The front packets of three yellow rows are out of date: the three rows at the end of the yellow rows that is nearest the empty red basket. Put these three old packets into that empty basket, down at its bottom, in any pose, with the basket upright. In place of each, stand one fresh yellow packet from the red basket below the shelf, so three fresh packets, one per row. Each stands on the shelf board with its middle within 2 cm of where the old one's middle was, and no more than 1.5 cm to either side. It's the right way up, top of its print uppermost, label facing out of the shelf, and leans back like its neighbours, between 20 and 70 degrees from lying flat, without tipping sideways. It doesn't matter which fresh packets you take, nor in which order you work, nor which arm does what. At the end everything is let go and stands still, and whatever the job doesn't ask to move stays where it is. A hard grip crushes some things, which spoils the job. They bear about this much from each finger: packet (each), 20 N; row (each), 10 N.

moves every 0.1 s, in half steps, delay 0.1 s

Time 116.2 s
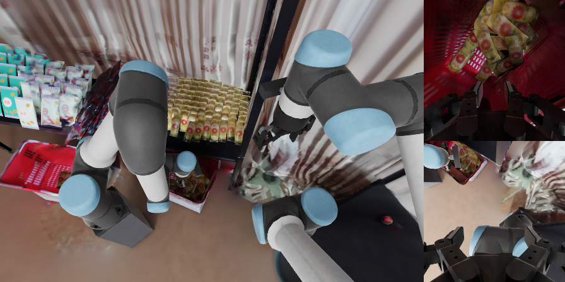C560 R547633324501600497595500533085 L466768353479597514530520407032

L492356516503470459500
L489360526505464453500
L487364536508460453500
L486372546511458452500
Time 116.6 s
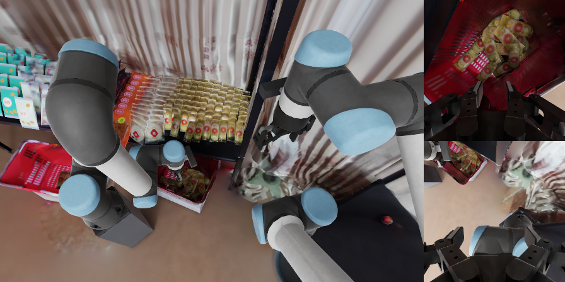C560 R547633324501600497595500533085 L465751354493599513543515411032

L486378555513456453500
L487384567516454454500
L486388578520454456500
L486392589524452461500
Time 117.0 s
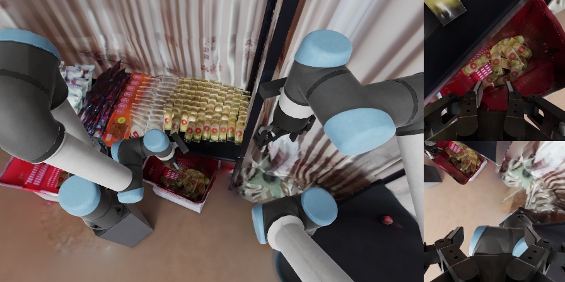C560 R547633324501600497595500533085 L464736360510598518560509421032

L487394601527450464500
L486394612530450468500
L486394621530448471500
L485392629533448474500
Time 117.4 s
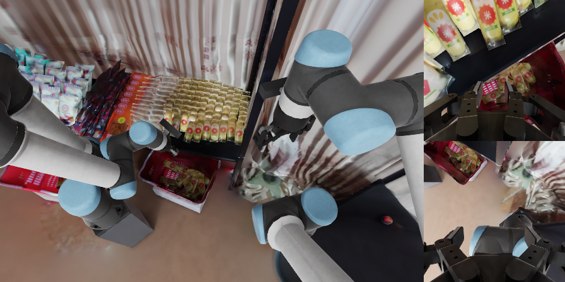C560 R547633324501600497595500533085 L463724372520593532576506435032

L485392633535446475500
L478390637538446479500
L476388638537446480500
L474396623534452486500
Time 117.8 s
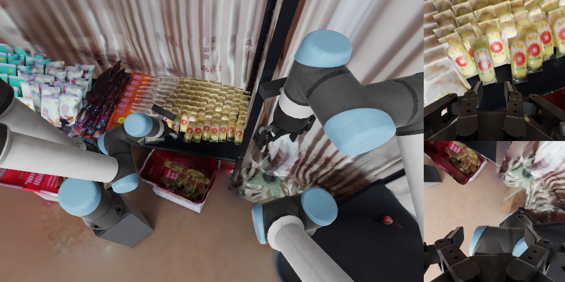C560 R547633324501600497595500533085 L461713385521586546587505451032

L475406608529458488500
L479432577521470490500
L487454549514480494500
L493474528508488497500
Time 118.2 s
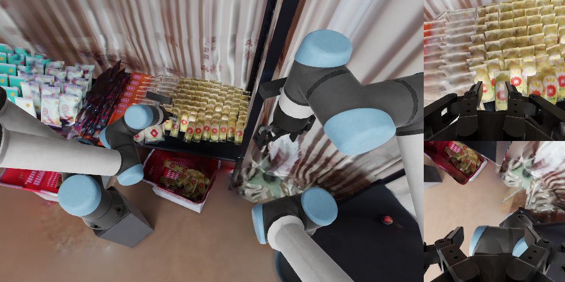C560 R547633324501600497595500533085 L458701400515577562595505471032

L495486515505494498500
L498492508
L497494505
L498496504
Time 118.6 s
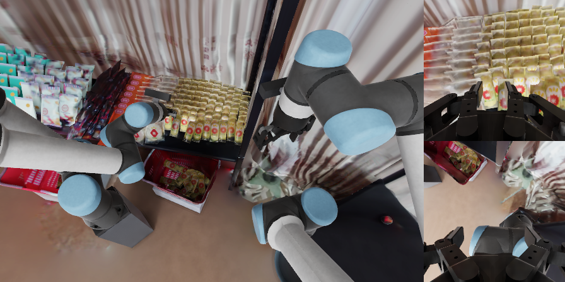C560 R547633324501600497595500533085 L458698403513576564596505474032

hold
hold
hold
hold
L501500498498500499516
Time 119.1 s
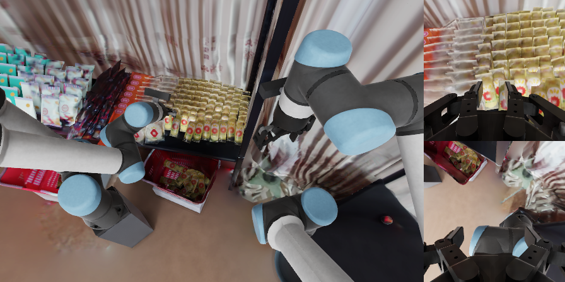C560 R547633324501600497595500533085 L457698403513575565597505475032

L501498498498500499516
L501498498498500499516
L501498498500500500516
L501500498500500500508
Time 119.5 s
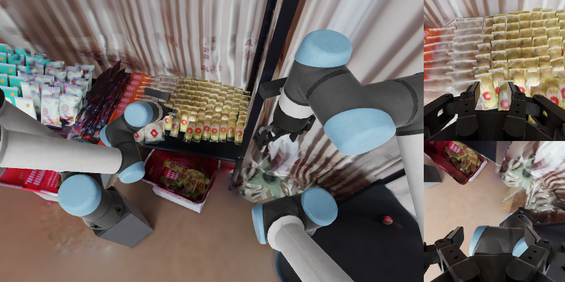C560 R547633324501600497595500533085 L457698403513575564597504475040

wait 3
L517524479495512506500
L551584425482540522500
L582660344464580545500
L573650353466574541500
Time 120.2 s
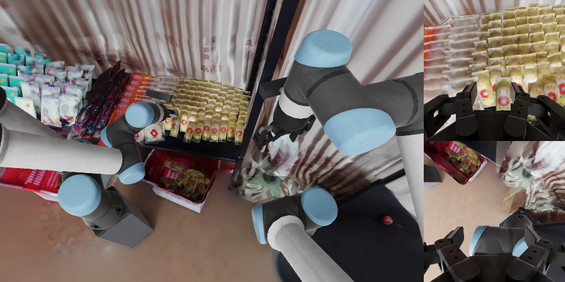C560 R547633324501600497595500533085 L460701400515577562595506469048

L570694289454602555500
L544648332465580543500
L523670288458598553500
L508626336467574539500
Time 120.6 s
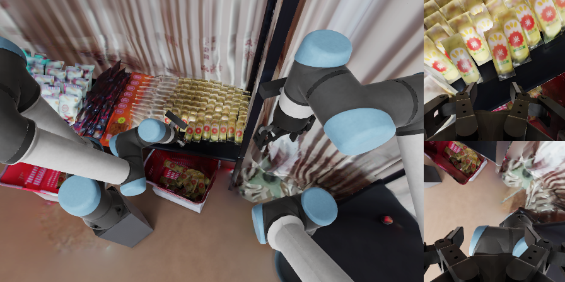C560 R547633324501600497595500533085 L469721379517589542575516436048

L489632320465582543500
L478608343468572538500
L478580384477554529500
L480552423484536519500
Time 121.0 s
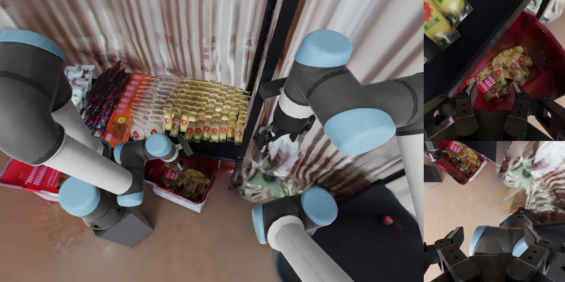C560 R547633324501600497595500533085 L470736358512596524547516413048

L488528458490520511500
L493514479496510504500
L494508490
L496506496
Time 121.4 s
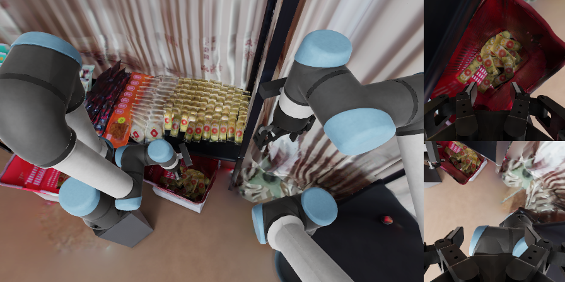C560 R547633324501600497595500533085 L468741351509598518536513408048

L496504498
hold
hold
hold
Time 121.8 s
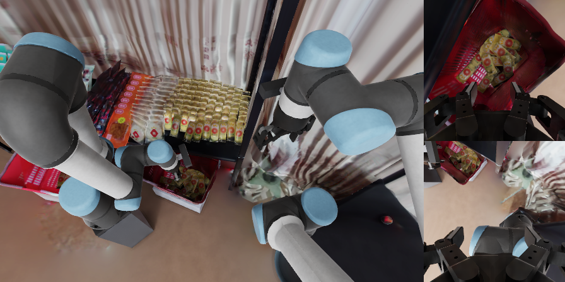C560 R547633324501600497595500533085 L468742351508598517535513407048

hold
L504504502499500502500
L513518502499504506500
L526540502498510513500
L539568502496516518500
L549600505493522523500
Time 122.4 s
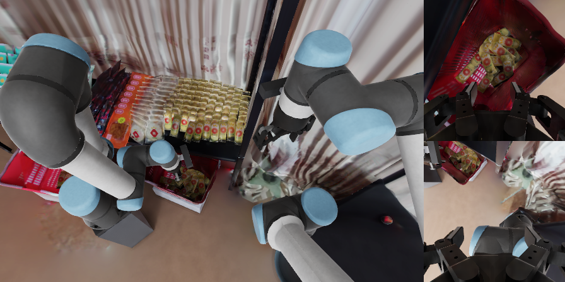C560 R547633324501600497595500533085 L469744351506598517533514406048

L552630504490526529500
L548658506489530530500
L539678506487530531500
L526688506487530531500
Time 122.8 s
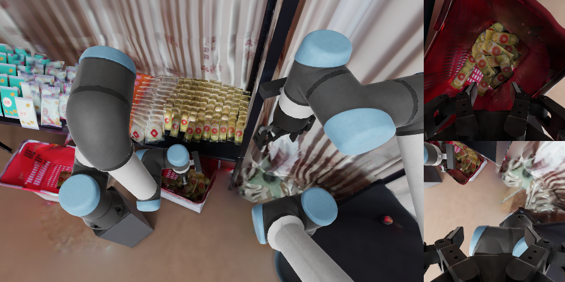C560 R547633324501600497595500533085 L475758351497599513521513403048

L512684504486528529500
L501664503487524525500
L496628503489518517500
L495586502492512512500
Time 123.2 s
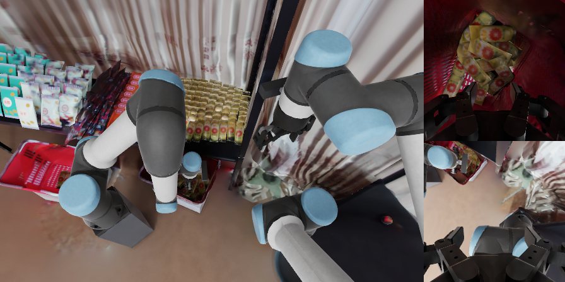C560 R547633324501600497595500533085 L477779351486599509508510401048

L496550503496506507500
L499526502
L501512503
L501506503
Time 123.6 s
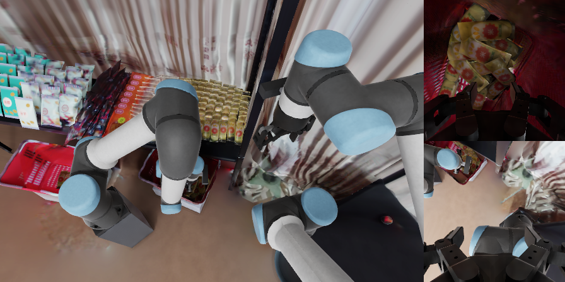C560 R547633324501600497595500533085 L476787352482598507504508400048

hold
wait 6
L501504503501496498500
L502516514506484492500
L500536531512468486500
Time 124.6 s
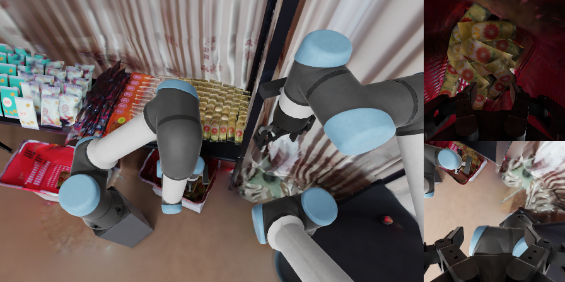C560 R547633324501600497595500533085 L476788352482598507504508400048

L499556551519448476500
L494570566524432470500
L484578577528420462500
L475578581529414461500
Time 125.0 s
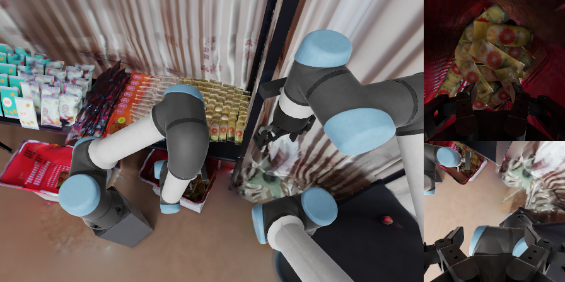C560 R547633324501600497595500533085 L476794357488599511523514404048

L468572578527414460500
L464560567523424462500
L470544552517440471500
L478528534513460479500
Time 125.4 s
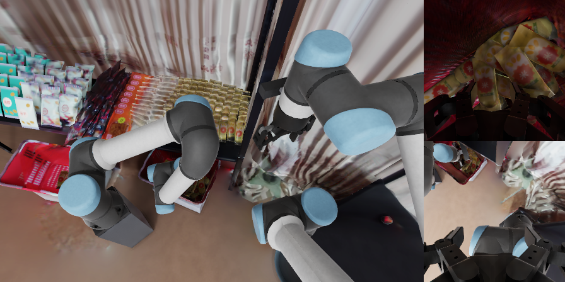C560 R547633324501600497595500533085 L473803366499598520557517420048

L487516518506476487500
L493508510504488493500
L498504504502494496500
hold
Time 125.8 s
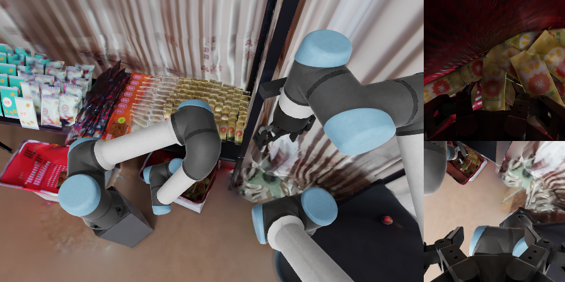C560 R547633324501600497595500533085 L470805370502597524568516428048

hold
hold
hold
hold
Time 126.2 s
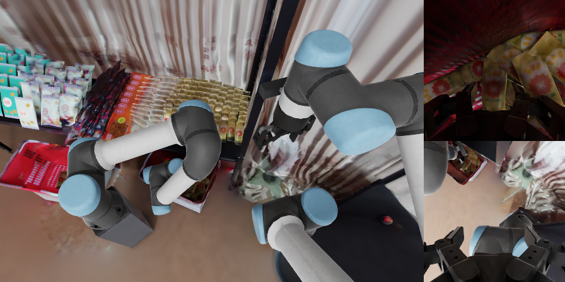C560 R547633324501600497595500533085 L470805370503597524569516429048

L500502500500500500493
L502504501500500500493
L502506501500500500493
L502508501
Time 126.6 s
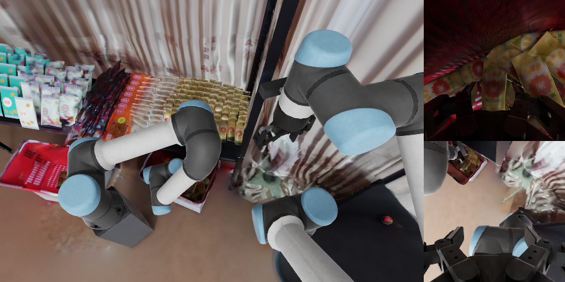C560 R547633324501600497595500533085 L471806370503597524569516429046

L499510502494506495500
L498512504489512490500
L498512504489510490500
L498514504490508493500
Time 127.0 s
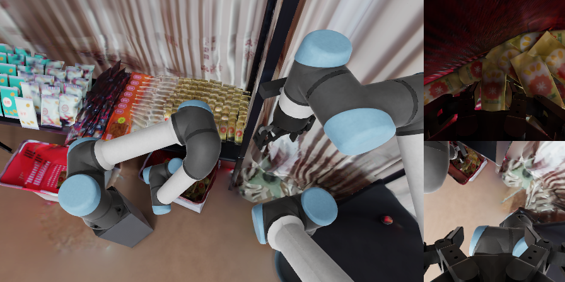C560 R547633324501600497595500533085 L471807370505597523568514428041

L498514504496506496500
L498514504
L499512502
L499512502
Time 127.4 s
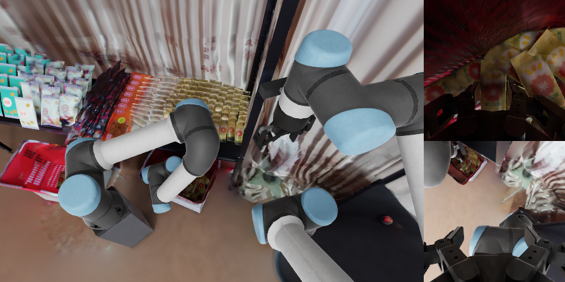C560 R547633324501600497595500533085 L471808370508598520566510426041

L499510502
L499510502
L499510502
L499510502
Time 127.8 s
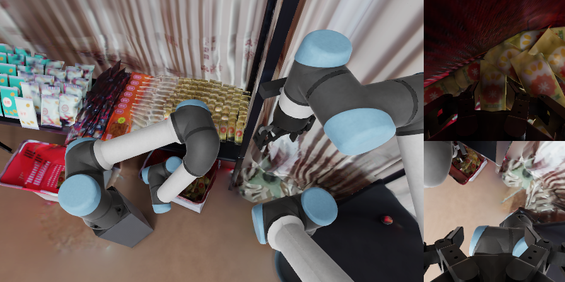C560 R547633324501600497595500533085 L471810371508598520566510425041

L499510502
L499510502
L499508502
L499508502
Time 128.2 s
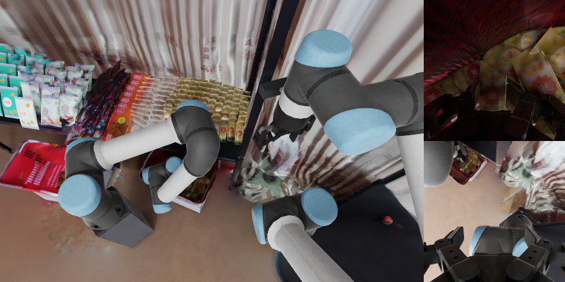C560 R547633324501600497595500533085 L471811371508598520566510425041

L499508502
L499508502
L499508502
L499506502
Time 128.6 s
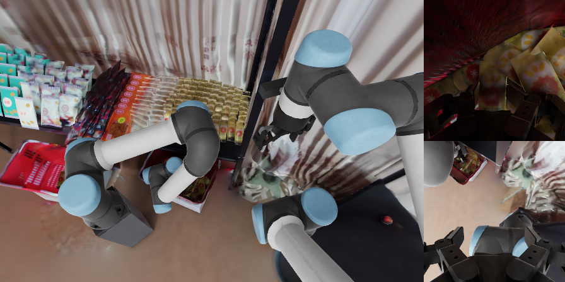C560 R547633324501600497595500533085 L471812371508598520566510425041

L499504502
L497504501
hold
hold
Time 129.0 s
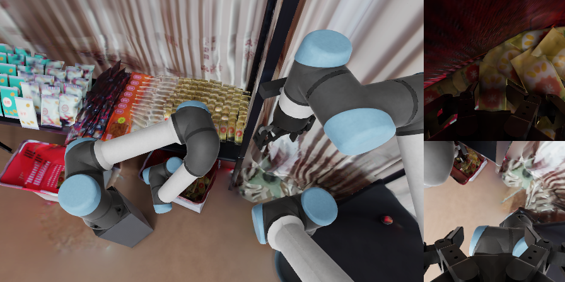C560 R547633324501600497595500533085 L471812371508598520566510425041

L498500499497500501491
L499500497497500501491
L501500498497500501491
hold
L504498502
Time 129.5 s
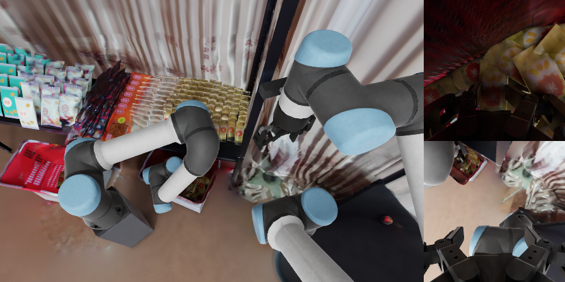C560 R547633324501600497595500533085 L470813371507598519565509425034

L504496502
L504496502
L504498502
hold
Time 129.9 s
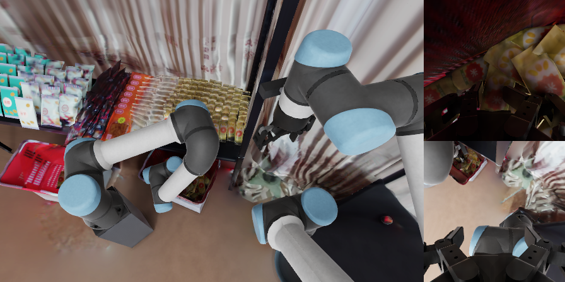C560 R547633324501600497595500533085 L471812371508598519565509425032

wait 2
L500498500503500499507
L500498500503500499507
L500498500503500499507
L498500499500500500507
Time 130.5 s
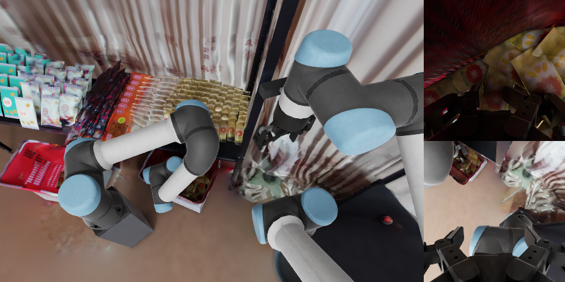C560 R547633324501600497595500533085 L471812372508598519566509425033

L496502498
L495504497
L495504497
L495504497
L496502498
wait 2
L499500502500500500492
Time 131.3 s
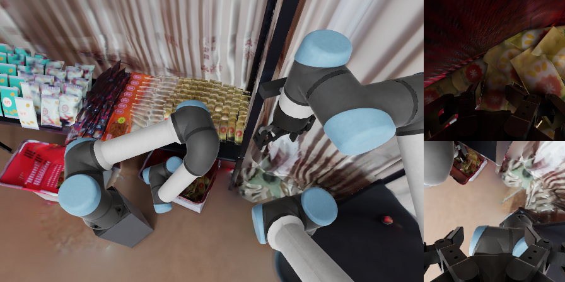C560 R547633324501600497595500533085 L471812371508598519566509425039

L499498502500500500492
L500500500500500500492
hold
hold
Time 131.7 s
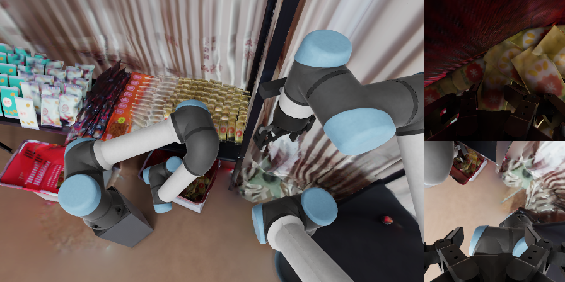C560 R547633324501600497595500533085 L471812371508598519565509425033

hold
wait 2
L502498501500500500509
L502498501500500500509
L502496501500500500509
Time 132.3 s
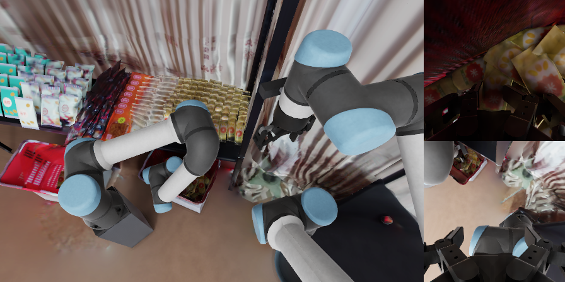C560 R547633324501600497595500533085 L471812371508598519566509425031

L502496501500500500509
L501478498
L502460496
L500444496
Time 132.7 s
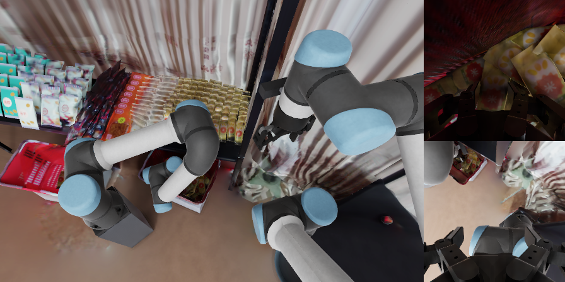C560 R547633324501600497595500533085 L470812371508598519566509425040

L501432494
L502444496
L502460496
L503476499
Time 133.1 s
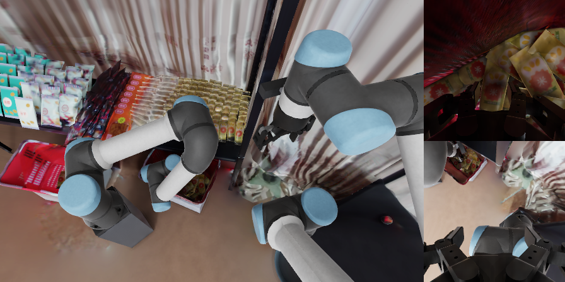C560 R547633324501600497595500533085 L470806370507598519566509425040

L504486500
L504492500
L504494502
L504496502
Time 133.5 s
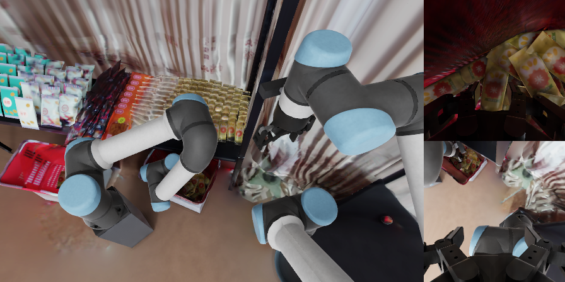C560 R547633324501600497595500533085 L470803370508598519566509425040

hold
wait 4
L502502496500496500500
L511500492497488496500
L521498484495474493500
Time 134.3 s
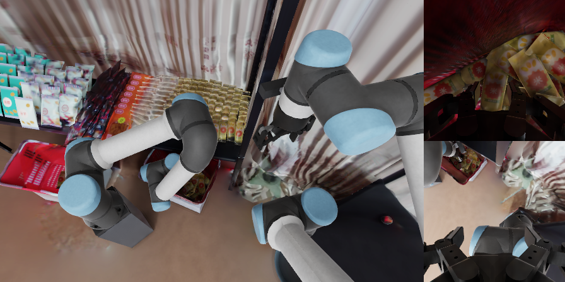C560 R547633324501600497595500533085 L471803370508598519566509425040

L535496475492460489500
L547494468487446485500
L555494461486438484500
L559492458483434485500
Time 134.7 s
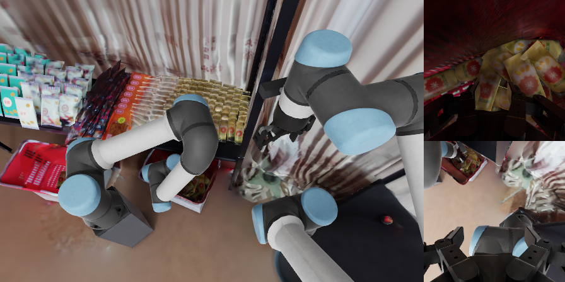C560 R547633324501600497595500533085 L474802368509598517576505436040

L559492458483436485500
L553492462484442487500
L542494470487456489500
L529496479490470493500
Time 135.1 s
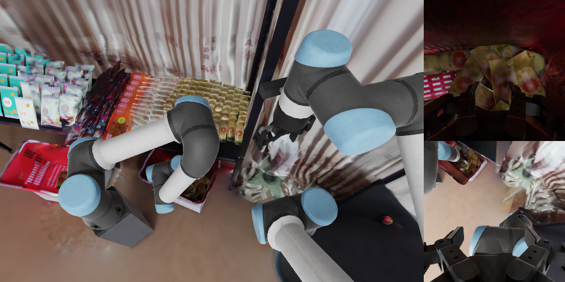C560 R547633324501600497595500533085 L480801363511599514590496458040

L518498487494482495500
L511498492496490498500
L507498495
L505500498
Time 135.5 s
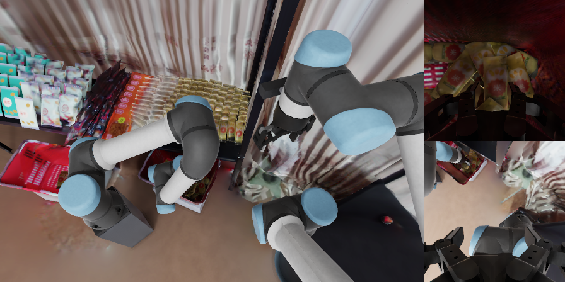C560 R547633324501600497595500533085 L482801361511599512594493467040

L505500498
hold
hold
hold
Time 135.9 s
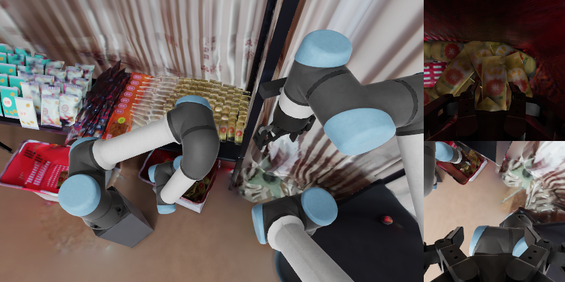C560 R547633324501600497595500533085 L483801361511599511594493468040

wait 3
L500504504498500504500
L502508505498500508500
L503512508497500510500
L504512509497500510500
L503514508498500508500
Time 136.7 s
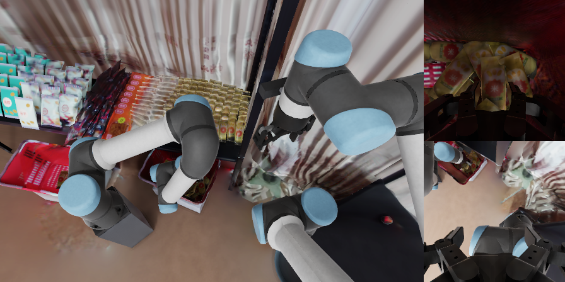C560 R547633324501600497595500533085 L484802361509599511594495467040

L502514505
L500514504
L500514504
L498514504
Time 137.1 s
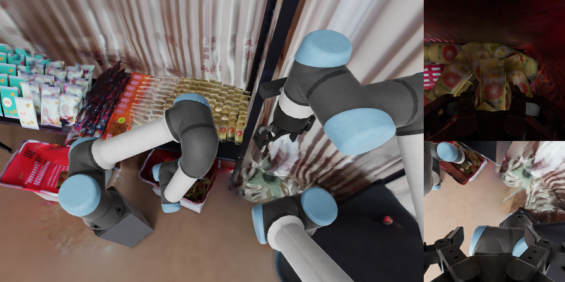C560 R547633324501600497595500533085 L484803362507599510594497467040

L496514503
L494514504
L494514504
L492514503
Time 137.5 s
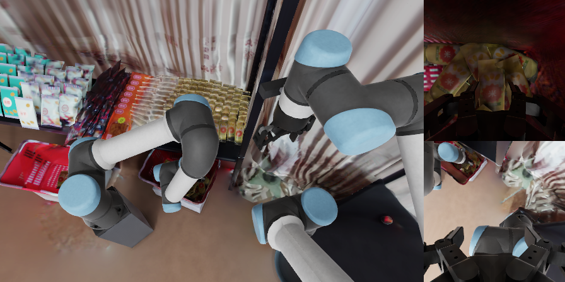C560 R547633324501600497595500533085 L485804362507599510594497467040

L494514504
L495514502
L495512502
L495512502
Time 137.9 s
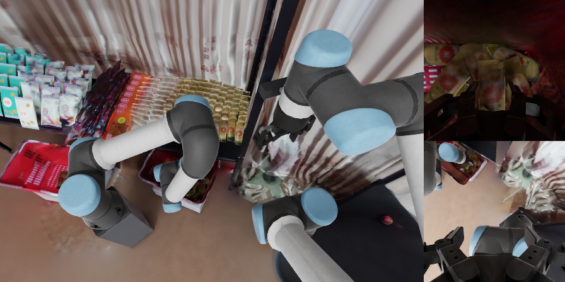C560 R547633324501600497595500533085 L485805362507599510594497467040

L495512502
L495512502
L495512502
L492512503
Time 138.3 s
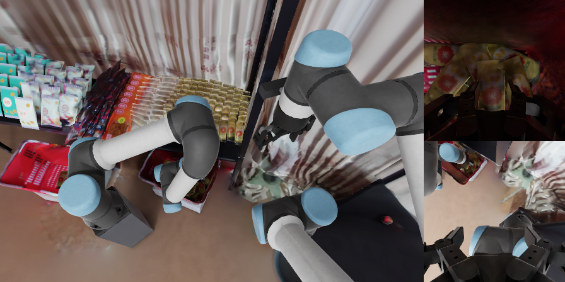C560 R547633324501600497595500533085 L485806362507599510594497467040

L492510503
L492508503
L493506501
L495506502
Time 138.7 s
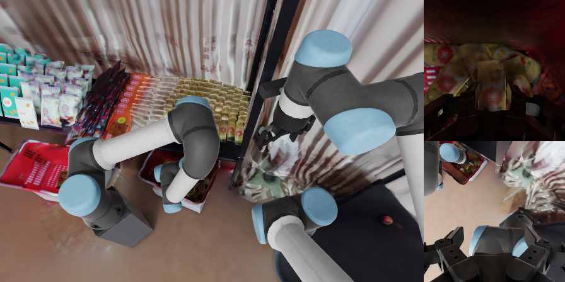C560 R547633324501600497595500533085 L485807362507599510594497467040

L495504502
L496504500
hold
hold
